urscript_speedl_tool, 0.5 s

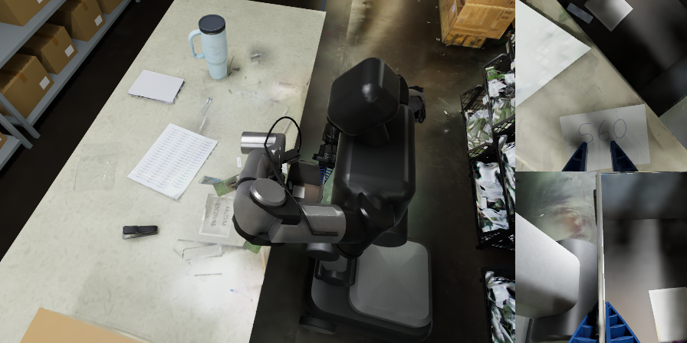R 262 1109 624, -19 63 -76, -97 1 24, 3. L 52 1007 555, 13 99 11, 59 1 -81, 17. Camera 1021, 0 86 52, 100 0 0

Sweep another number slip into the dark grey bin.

speedl(in_tool([0.000, 0.000, 0.000, 0.00, 0.00, 0.00]), a=5) # right
rq_move(255) # right
speedl(in_tool([0.047, 0.021, 0.008, 0.00, 0.00, 0.00]), a=5) # left
rq_move(214) # left
